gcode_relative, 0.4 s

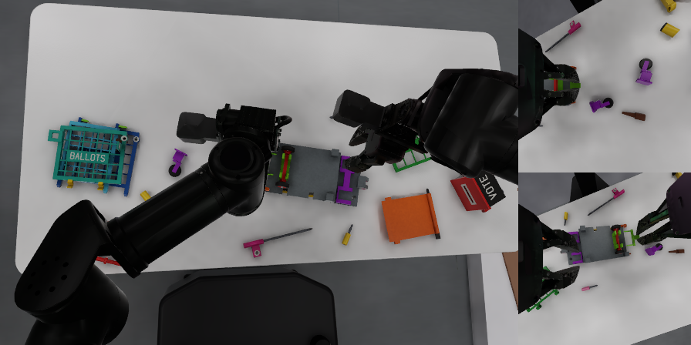R 462 -146 99, 2 7 -100, 94 -34 0, 37. L 455 55 40, -4 -21 -98, 98 -18 0, 13. Camera 300 194 843, 15 -18 -97, -3 -98 18

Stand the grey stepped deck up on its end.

T1 G91 G1 X4.3 Y9.7 Z-10.5 A-0.4 B0.6 C5.5 S36.4
T2 G91 G1 X-0.1 Y0.2 Z0.0 A0.0 B0.0 C0.0 S0.0
